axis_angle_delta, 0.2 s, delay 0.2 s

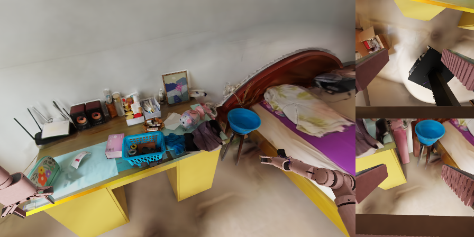R 577 -459 143, 73 0 -68, 0 -100 0, 81. L 309 511 221, 0 0 -100, 52 -86 0, 81. Base. Camera 58 -1 869, 75 0 -66, -1 -100 -1

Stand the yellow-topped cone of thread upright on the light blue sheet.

right position: 0.0 0.0 0.0; rotation: -0.12 -0.91 0.40 0.1
left position: 0.0 0.0 0.0; rotation: -0.12 -0.46 -0.88 0.1
base: 1.9 -0.7 -1.8
